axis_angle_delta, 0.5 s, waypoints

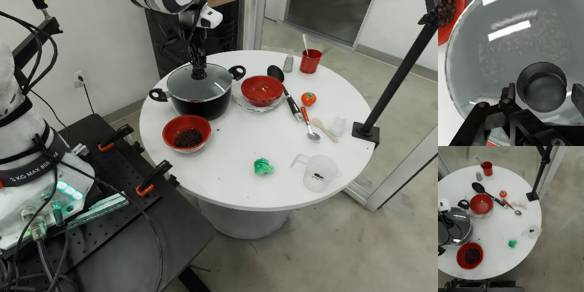R 539 116 152, -1 1 -100, 43 90 1, 66. Camera 61 -467 594, 45 47 -75, 69 -72 -4

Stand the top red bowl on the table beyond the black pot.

position: 4.7 -5.7 3.9; rotation: 0.23 0.39 -0.89 0.2; gripper: 5.2
